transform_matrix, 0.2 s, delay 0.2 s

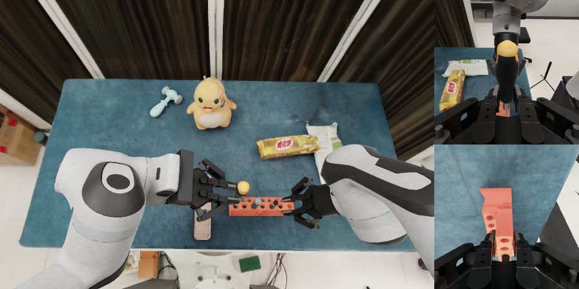R 331 -198 101, -3 57 -82, -100 -5 0, 22. L 323 -37 256, 4 -87 -49, -100 -5 1, 19. Camera 194 -9 831, 39 2 -92, 6 -100 0
right matrix: 0.043 -0.999 -0.026 0.331 -0.817 -0.050 0.574 -0.198 -0.575 -0.003 -0.818 0.101; gripper: 0.022
left matrix: 0.035 -0.999 0.036 0.323 -0.488 -0.049 -0.872 -0.037 0.872 0.013 -0.489 0.256; gripper: 0.019

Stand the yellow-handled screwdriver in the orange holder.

right matrix: 0.035 -0.999 -0.032 0.331 -0.817 -0.047 0.574 -0.197 -0.575 0.006 -0.818 0.099; gripper: 0.000
left matrix: 0.040 -0.999 0.036 0.322 -0.487 -0.051 -0.872 -0.035 0.873 0.017 -0.488 0.244; gripper: 0.000
